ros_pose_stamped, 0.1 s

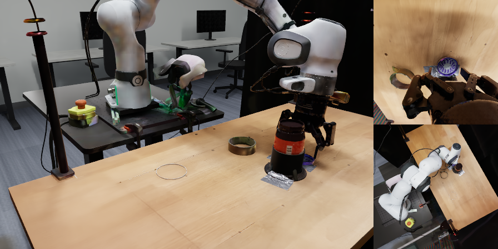R 650 186 25, -2 -13 -99, 99 16 -4, 88. Camera 1103 -501 399, -77 53 -36, 57 82 0
pose: {position: {x: 0.6504, y: 0.1862, z: 0.0248}, orientation: {x: 0.647, y: 0.759, z: -0.058, w: 0.036}}
gripper: {position: 0.0876}

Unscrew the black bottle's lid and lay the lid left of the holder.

pose: {position: {x: 0.6553, y: 0.1883, z: 0.0124}, orientation: {x: 0.651, y: 0.756, z: -0.051, w: 0.034}}
gripper: {position: 0.0871}
